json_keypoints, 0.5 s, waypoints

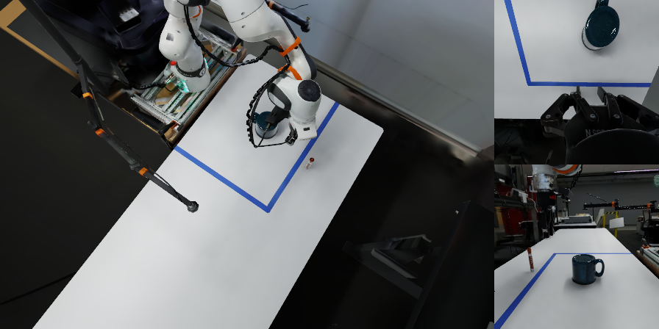R 549 -38 184, 4 -1 -100, 0 100 -1, 48. Camera 646 -521 1310, -16 24 -96, 82 57 0
{"arm": {"points": [543.8, -36.8, 303.8, 548.5, -72.0, 184.2, 548.6, -3.8, 183.6]}}

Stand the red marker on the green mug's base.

{"arm": {"points": [616.9, -46.9, 284.9, 617.4, -80.8, 164.9, 616.3, -12.7, 165.0]}}
